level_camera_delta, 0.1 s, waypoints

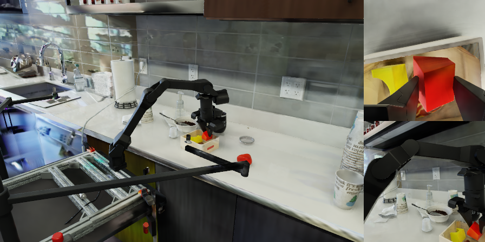R 126 539 1172, 8 99 9, 56 3 -83, 30. Camera 616, 0 38 93, 100 0 0

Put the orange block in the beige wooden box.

R500508500500499499495
